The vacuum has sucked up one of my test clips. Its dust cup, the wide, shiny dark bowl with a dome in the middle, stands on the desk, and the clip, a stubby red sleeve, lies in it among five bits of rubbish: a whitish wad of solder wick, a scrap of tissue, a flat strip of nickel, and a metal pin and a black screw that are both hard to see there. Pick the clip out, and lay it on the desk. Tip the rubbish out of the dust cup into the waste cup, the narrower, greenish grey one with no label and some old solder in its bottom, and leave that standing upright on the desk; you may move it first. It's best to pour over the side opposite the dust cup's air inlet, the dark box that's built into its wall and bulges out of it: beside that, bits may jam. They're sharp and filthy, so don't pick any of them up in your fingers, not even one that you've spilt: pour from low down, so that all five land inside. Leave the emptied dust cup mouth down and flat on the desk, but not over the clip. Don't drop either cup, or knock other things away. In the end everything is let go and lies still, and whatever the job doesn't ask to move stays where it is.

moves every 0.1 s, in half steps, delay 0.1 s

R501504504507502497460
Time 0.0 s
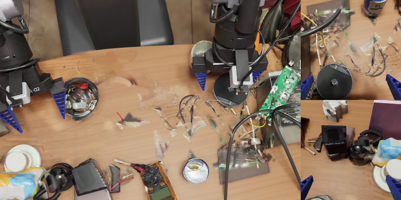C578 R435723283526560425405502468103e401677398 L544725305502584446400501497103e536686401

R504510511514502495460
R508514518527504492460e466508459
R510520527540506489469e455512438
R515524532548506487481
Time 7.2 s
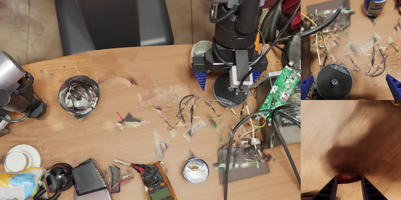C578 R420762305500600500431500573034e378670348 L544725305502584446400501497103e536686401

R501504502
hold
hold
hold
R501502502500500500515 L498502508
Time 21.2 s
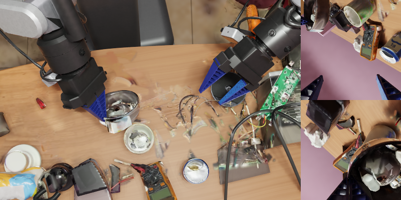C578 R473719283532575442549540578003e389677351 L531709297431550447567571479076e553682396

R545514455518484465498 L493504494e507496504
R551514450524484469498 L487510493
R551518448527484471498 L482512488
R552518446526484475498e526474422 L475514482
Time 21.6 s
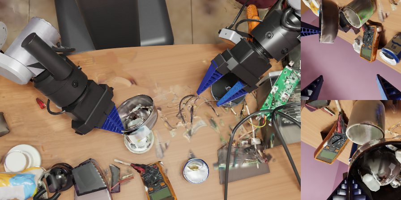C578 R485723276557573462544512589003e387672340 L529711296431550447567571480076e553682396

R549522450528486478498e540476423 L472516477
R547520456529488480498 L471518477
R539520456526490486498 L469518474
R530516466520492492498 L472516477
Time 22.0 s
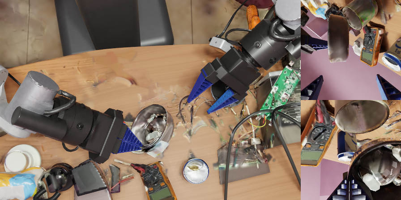C578 R494726269569569481535490593003e393668327 L525714292431550447567571480076e551683394

R522514476515494495498 L477512482e506498493
R514506485511498498498 L486508489e513496499
R509504488506500499498 L489506493
R505500495 L495502495
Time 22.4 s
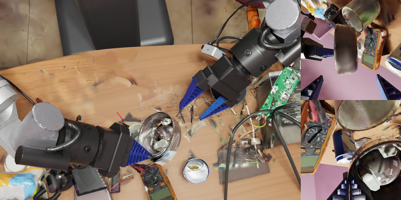C578 R498729265572569491531480593003e402666321 L521717289431550447567571480076e551683392

L497498495
L499498496
L499498496
hold
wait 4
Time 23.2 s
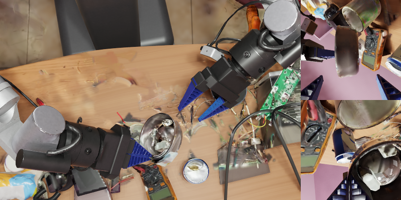C578 R499729265572569491531479593003e403666320 L520717288431550447567571480076e551683392

hold
R502498499496496501498
R504496499493492503498
R509490496485482505498
R513488497478476507498
R515486495473472508498
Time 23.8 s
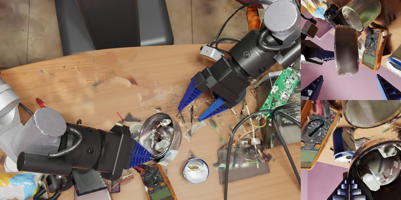C578 R500728264571570492523488597003e404665319 L520717288431550447567571479076e551683391

R517486498472470508498
R516486500470470507498
R516486502469468509498
R518486504473470510498
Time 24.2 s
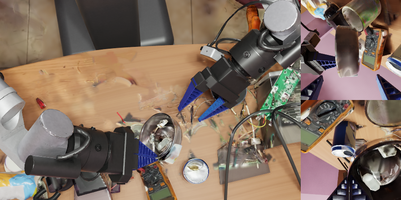C578 R503725264568573492498512599003e407662315 L520717288431550447567571479076e551683391

R518484502473474508498
R513490505480480506498
R507494504489486504498
R502498500495494503498
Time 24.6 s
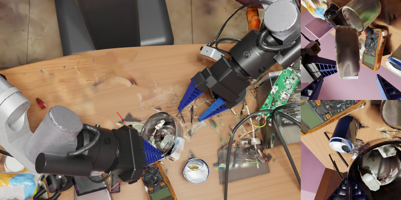C578 R505723264566574492483526595003e409660314 L520717288431550447567571479076e551683391

hold
hold
hold
hold
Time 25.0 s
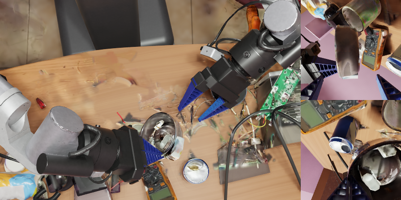C578 R505723264566575492482526595003e409660313 L520717288431550447567571479076e551683391

L492504492504498501500
L481508485505498503500
L467514476505498503492
L462524469505498503492
L463520473501500502485
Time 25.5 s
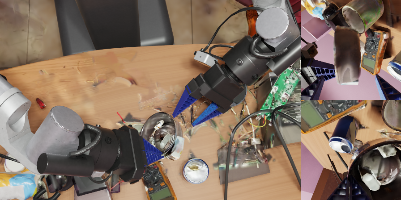C578 R505723265566575492482526595003e409660313 L516720284431550447567573483071e549684388

L472520479500500500489e506498485
L482514488500500500487e516494493
L489510495502500500492
L497504497502500500460
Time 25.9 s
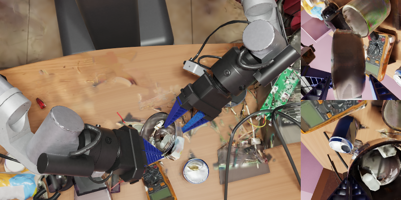C578 R505723265566575492482526595003e409660313 L511723280431550447566573483054e549684385

L500500498500500500460
L500500500500500502460
L500500502500500502460e510496502
L500498502502500500460e510496502
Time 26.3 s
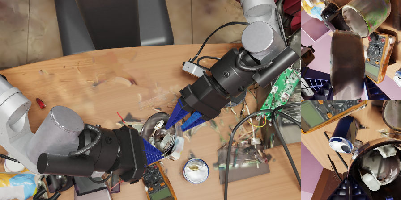C578 R505723264566575492482526595003e409660313 L510724280431550448566573483040e549684385

hold
hold
R500500500500500500516
R500500500500500500516
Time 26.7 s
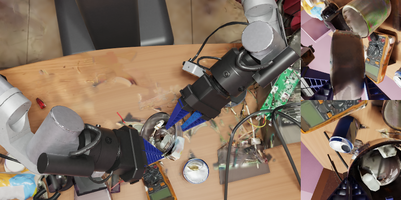C578 R505722264566575492482526595006e409659313 L510723280431550448566573484040e550683385

R496494501500500500512
R492490500
R471472501
R456456504
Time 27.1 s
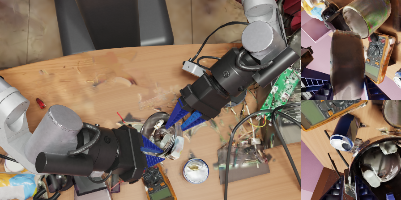C578 R503720265566575492482526595018e406658313 L510723280431551448566573484040e550683385

R456456502
R466464504
R481482504
R494494501
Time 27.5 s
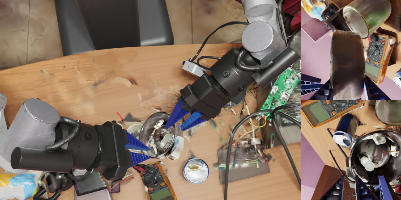C578 R497712265566575492482526595018e399656313 L510723280431551448566573484040e550683385

hold
hold
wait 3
R491504504500504498540 L499504494496500499490
R486504509501508496540 L501506488492500498490
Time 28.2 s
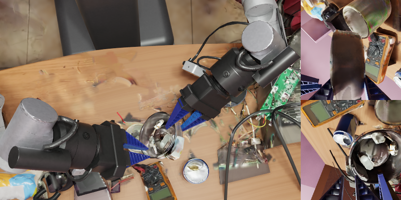C578 R497712266566575492483526595024e397656314 L510723280431550448566573483040e550683385

R471506518502516492529 L498510481487502493490
R465506527503522488510 L497510477484504490490
R451514536506528485500 L493510478480508487490
R447512541506532483500 L490510479479508483490e507496489
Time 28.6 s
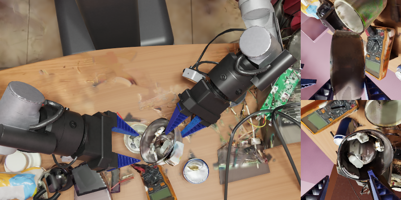C578 R490714269569570484498525597059e388659322 L510725276433549444570567474040e549684383

R446516545506534483500 L489506487480510481490e512496494
R452514546504534482500 L487504495481514477490
R460518548506534483500 L486500497483514477490
R468520548506534483500 L486496497483514477490
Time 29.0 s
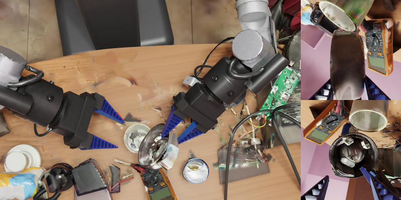C578 R480717277571563468525520595059e376664341 L508726274435550442576552460040e550683382

R478522550506534481500e508548631 L488494499485516478490
R482526551506534481500e525546641 L486494499485516478490
R482528549506536481500 L486494499485518476490
R482528549508538483500 L485496501485518478490e516494493
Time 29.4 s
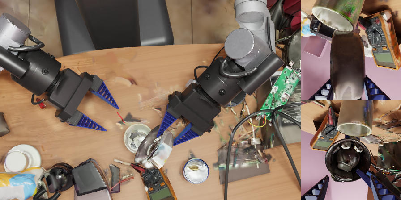C578 R475723288568554451552510585059e378673369 L505726274438555444577532445040e552682381

R484524543508532485500 L487494501482518479490
R485520538506528485500 L486498505482518479490
R488516526502520490500 L486496505482518479490
R493516521503512495500 L487496503482518479490
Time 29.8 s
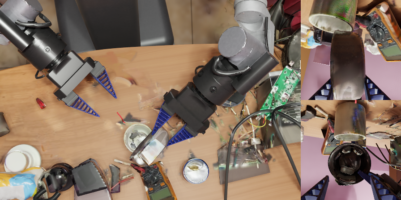C578 R472726295563550441567502574059e385674387 L503725275439557445574515434040e554682381

R498506508500506498500 L487498503482518481490
R499504504 L488498506480518481490
L490500508479518483490
L489502510479518483490
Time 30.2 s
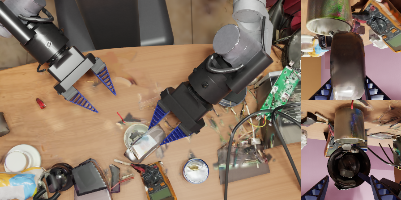C578 R472727297562550439570500571059e387674392 L500724276439557445563493423040e555681381

L491504512481518485490
L491504512481518485490
L493506513479516485490
L492506515479516485490
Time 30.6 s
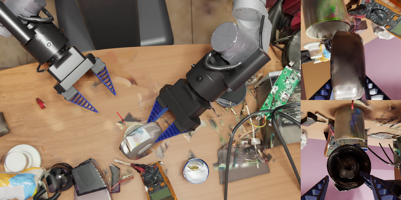C578 R472727297561550439570500571059e387674392 L498725278438556444553477418040e556680382

L494506515478516487490
L494504515478516489490
L497506514480514489490e494504517
L499508514484512490490e492504515
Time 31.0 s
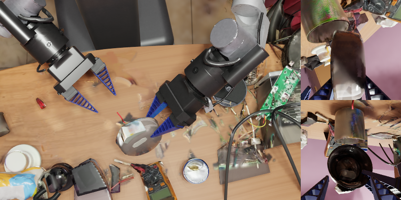C578 R472728297561550439570500571059e387674392 L497725280437552443540458418040e557680384

L500506510489506493490
L501504506493504496490
hold
hold
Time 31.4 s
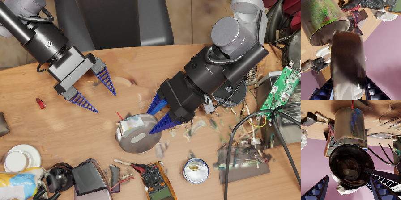C578 R472728297561550439570500571059e387674392 L496725282436550442534451420040e556681386

L502504500
L502504500
hold
hold
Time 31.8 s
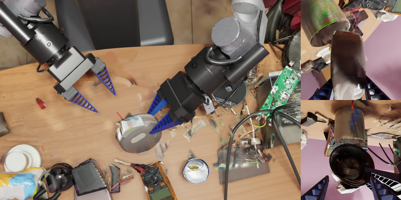C578 R472728297561550439570500571059e387674392 L497726282436550442534450420040e556681386

hold
R486496497500500500505 L498496501
R473494494500500500505 L497490503
R442486486500500500514 L489484512497502497490
R420480481500500500512 L483484521493506494490
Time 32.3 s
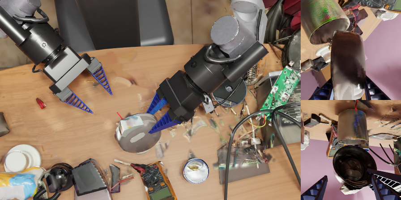C578 R466727297562550439570499571068e380670389 L496724283436550442533449420040e556681388

R405476476498500501520 L469488536488512489490
R403474475498500500514 L463494545483516484490
R405476476500500500519 L454504555478522479490
R412482482500498502512 L451512559473526475490
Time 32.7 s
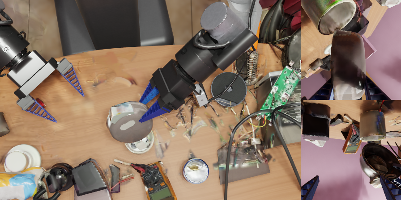C578 R448723292562550439571499571089e365658381 L490723290436550442521439423040e556681392

R437488487500498502512 L451522559473526475490
R457494492500500502506 L454528555475526476490
R482496496 L457534552475526476490
R494500499e495490486 L458538550473526475490e485504521
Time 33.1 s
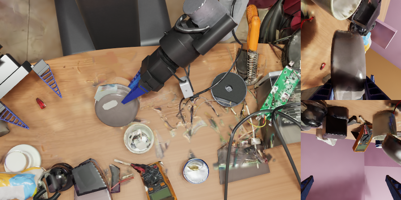C578 R436720290561550439570501571103e355645371 L481727300434551444495423436040e556681397

Re496494489 L460544548475524476490e483504521
L462546547478522479490
L468548540480520481490
L471550536482518481490
